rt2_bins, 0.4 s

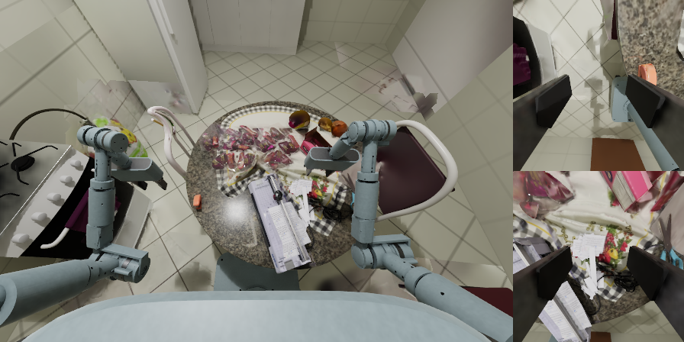R 527 -256 160, 17 -1 -99, -7 -100 0, 74. L 473 410 152, 2 0 -100, 0 -100 0, 73. Base. Head 0 60. Camera 173 -1 792, 50 0 -87, 0 -100 0

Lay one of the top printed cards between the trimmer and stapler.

0 133 131 112 128 125 122 46 128 128 128 128 128 128 47 128 128 128 128 128
